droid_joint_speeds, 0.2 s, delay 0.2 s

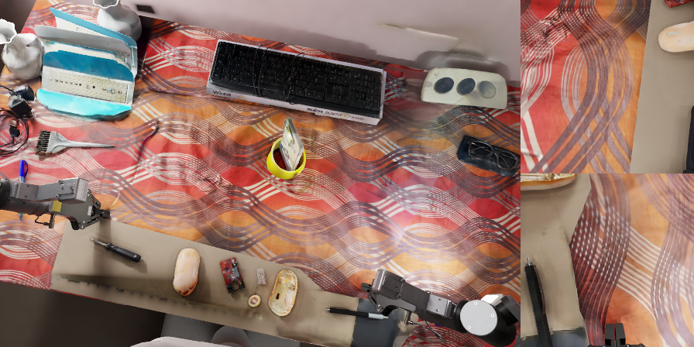R joints -68 75 25 -113 20 3 40, 220 -279 10, 14 52 -84, 97 -25 1, 0. L joints 3 85 39 -90 -30 -15 -49, 277 347 9, 11 -58 -81, -98 -17 -1, 0. Camera 156 18 850, 33 -1 -95, 17 -98 7

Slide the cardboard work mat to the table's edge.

[-0.03, -0.24, 0.08, -0.09, -0.19, 0.01, 0.15, 1.00, 0.13, 0.18, 0.10, -0.13, -0.06, -0.11, 0.22, 1.00]
